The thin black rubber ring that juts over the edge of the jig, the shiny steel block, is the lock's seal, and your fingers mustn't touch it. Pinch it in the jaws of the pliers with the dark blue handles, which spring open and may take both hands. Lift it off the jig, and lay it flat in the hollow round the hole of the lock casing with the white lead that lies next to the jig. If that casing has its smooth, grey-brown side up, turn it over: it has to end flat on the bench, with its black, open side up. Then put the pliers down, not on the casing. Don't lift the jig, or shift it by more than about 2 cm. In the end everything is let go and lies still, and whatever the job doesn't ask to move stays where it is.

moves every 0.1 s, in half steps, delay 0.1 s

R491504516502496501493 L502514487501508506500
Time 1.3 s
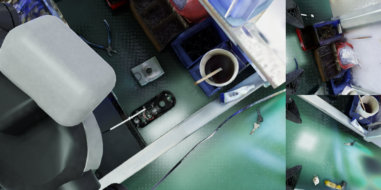C577 R564724217529583547583503445093e474700176 L444722402579558517521500402092e370703313

R485510531506492502493 L504526473501516508495
R470518560509482504479 L509552450503528517484
R460524580513476506482e487496498 L510570434503538524485e440450512
R455528591515474506471e487494494 L512580420500546527477e434440527
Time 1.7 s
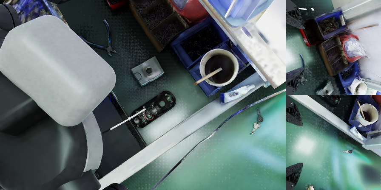C577 R559728229521580556589508455075e473701178 L446730393575566505502505400081e366698314

R451530586513474506479 L507584417502546528484
R451530590513474506471 L510582417503546527478
R451528593514474508479 L511580415501546526485
R454528592514474508471e505506506 L512582420501544526480
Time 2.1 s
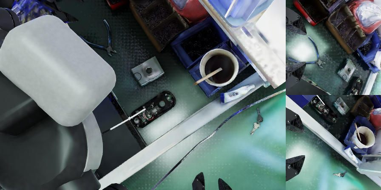C577 R549733247506575565595516473043e472702179 L448746378559580485469505405057e357690321

R455530591515474506479e511504505 L510582424501544526486e490478569
R453530587513474506473 L507582446500530517488e499490553
R453528587514476508481 L503584468500516510494
R466520569511480505480 L499572484499506504500
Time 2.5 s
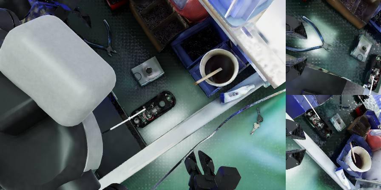C577 R539739265490568572597521493012e473704181 L449763367544587476450501413042e356688330

R476516547507488505488 L501554491
R491506523503494502500 L498530499
R497502508 L500510500
hold
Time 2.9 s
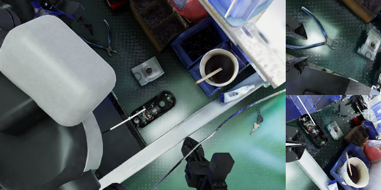C577 R537741271485566574597524499000e475705184 L449770366543586475449500414041e357689331

hold
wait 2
L499514502500494500500
L495528504500486500500
L492536501499484502495
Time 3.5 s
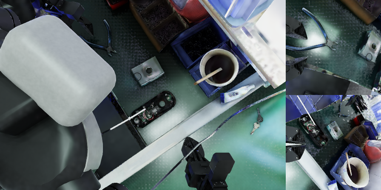C577 R537741271485566574597524499000e475705184 L449773367545587477453501412041e358690330

L493536500499484502495
L497530500500490500500
L498526499
L500514500498500499463
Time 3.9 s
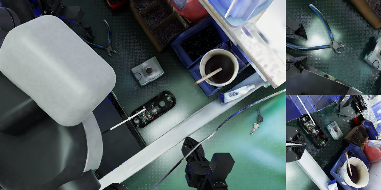C577 R537741271485566574597524499000e475705184 L448779368546587480459501409037e359692327

L500504497498500499464
L498502499500500500474
L497502500502500501490
L497502500502498501490
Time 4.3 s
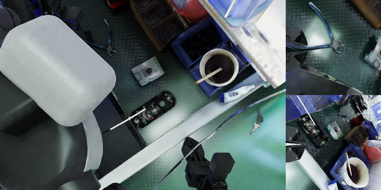C577 R537741271485566574597524499000e475705184 L449779367546586480458501409011e359692327

L497502500499498502490
L497482500
L497462500
L513434499509510491490
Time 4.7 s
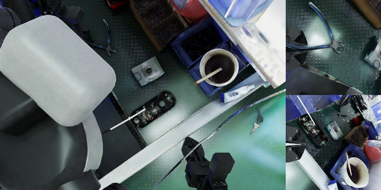C577 R537741271485566574597524499000e475705184 L448776367545587480459500409011e358691326

L525420496516518484490
L544426490530536472490
L564436486542550461490
L566444480546556459490
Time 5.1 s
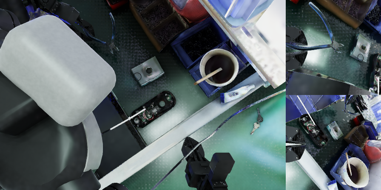C577 R537741271485566574597524499000e475705184 L458761366558580485441528424011e354686327

L563444481547556458490
L561446480546558456490
L561450480545558458490
L560454481546558459490
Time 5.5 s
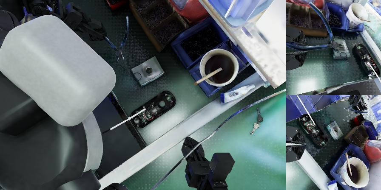C577 R537741271485566574597524499000e475705184 L471750362575564482434568469011e355684334

L559456476545560461490
L554462472542562461490
L554464469543562460490
R482502514505500503500 L549472466544564462490
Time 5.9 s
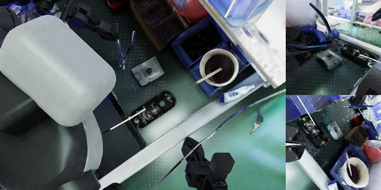C577 R537741271485566574597524499000e474706184 L482743356580549466455587521011e362686348

R466502527510498507500 L547472462544566465490
R432506547516498516500e463504511 L543476460543566467490
R410510564519498521500e451502514 L539480452543568467490
R396512571521496525500 L535486447545570468490
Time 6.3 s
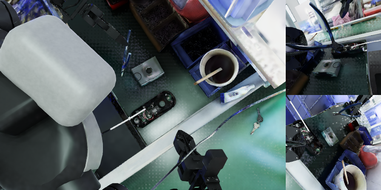C577 R525742280478556580595532503000e468706187 L489740348569546444497579561011e374688362

R396512571521496525500 L534486445545570468490
R400516564519502528500 L531488443544570470490
R403516561517508532500e445490512 L528490444544570470490
R407520554511514537500e448486507 L528490444541570470490
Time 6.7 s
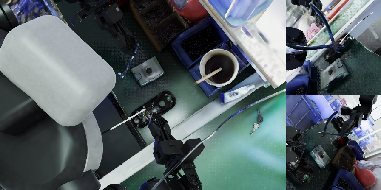C577 R506743295470538588587549508000e456706193 L496739339548554431546551572011e386684374

R410524547507514539500 L528490444541568470490
R417526541503520544500 L525494451533556474490
R422526538500524549500 L520496458527544480490
R424528534497526549500e449474506 L511514474513524489490
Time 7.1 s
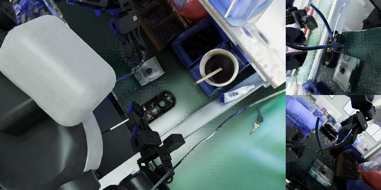C577 R489748304473526593569573499000e445703196 L500739331530565431579523556011e397684379

R425530533495526548500e466472483 L506528485503510495490
R428532542495520541500 L501524496
R437532558496516534500 L499506494
R464512568497508522500e515516513 L502496497
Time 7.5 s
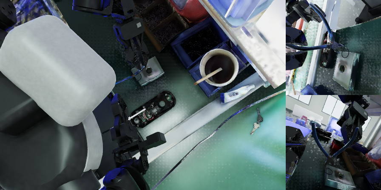C577 R476754314482522596543589487000e440701198 L501743329528566430582521553011e400685379

R484498567495500514500e535530520 L502496497
R519468546490494517500 L502496497
R535446523486492527500 L502496497
R560446516489496519500 L502496497
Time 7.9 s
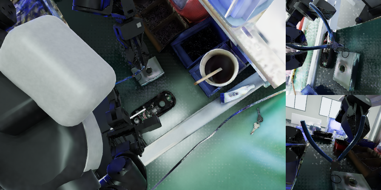C577 R476750323475527593527594481000e446706203 L501743329528566431582521553011e400685379

R556462515490496515500 L501498496
R533484509494498508500
R519496504e516506499
R503504500
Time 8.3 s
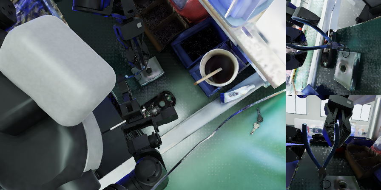C577 R482745325471528592521595478000e455711207 L501743329528566430582521553011e400685379

hold
hold
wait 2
R500512497 L498510499
R499522494 L497522498
